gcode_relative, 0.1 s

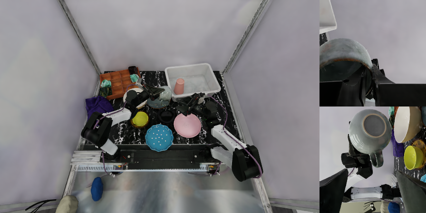R 267 -101 250, 65 76 -6, 1 -8 -100, 83. L 340 3 294, 58 -80 15, -13 9 99, 6. Camera -178 15 971, 51 0 -86, 0 -100 0

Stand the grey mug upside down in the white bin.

T1 G91 G1 X-0.3 Y0.4 Z-0.2 A0.2 B0.1 C0.1 S84.2
T2 G91 G1 X0.4 Y0.1 Z0.7 A-0.2 B0.0 C-0.1 S0.0
